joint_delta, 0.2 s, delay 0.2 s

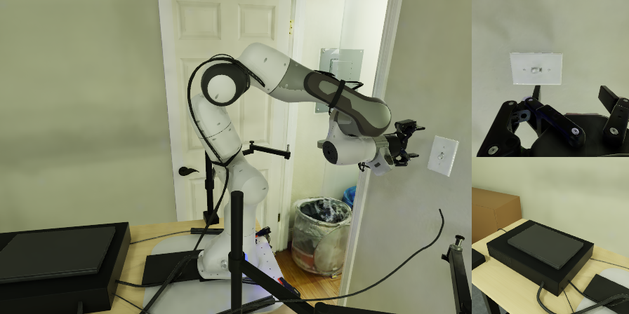R joints 13 -26 -24 -144 149 148 -73, -66 -583 373, 13 -99 0, 1 0 100, 83. Camera -817 159 643, 92 -16 -35, -17 -98 0

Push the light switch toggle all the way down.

R501505499504500498502501
